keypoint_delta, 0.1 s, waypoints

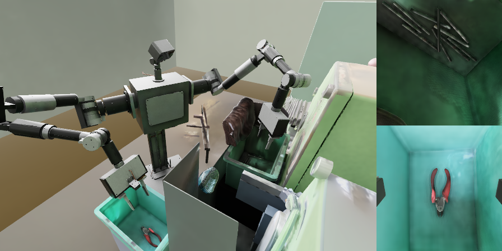R -192 650 431, 39 88 -29, -60 0 -80, 69. L 351 541 666, -8 100 -1, 8 -1 -100, 81. Base. Head 24 39. Camera 930, 0 56 83, 100 0 0

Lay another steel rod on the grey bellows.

R500500500504500503497501497 L499552500508500496495500504 B500500501 E499499
